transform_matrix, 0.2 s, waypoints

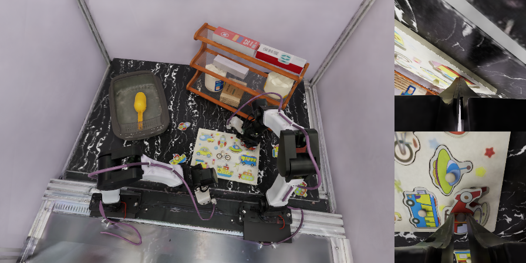R 295 -241 44, -1 34 -94, 99 -15 -6, 12. L 174 -28 15, 43 -26 -87, -36 83 -42, 0. Camera -165 -34 975, 48 3 -88, 6 -100 1
right matrix: 0.163 0.987 -0.011 0.295 0.930 -0.150 0.336 -0.241 0.329 -0.065 -0.942 0.044; gripper: 0.012
left matrix: -0.829 -0.359 0.428 0.174 -0.492 0.832 -0.256 -0.028 -0.264 -0.423 -0.867 0.015; gripper: 0.000

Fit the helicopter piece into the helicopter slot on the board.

right matrix: 0.106 0.994 0.023 0.308 0.921 -0.107 0.375 -0.242 0.376 -0.018 -0.927 0.036; gripper: 0.000
left matrix: -0.846 -0.394 0.360 0.161 -0.485 0.849 -0.212 -0.011 -0.222 -0.353 -0.909 -0.007
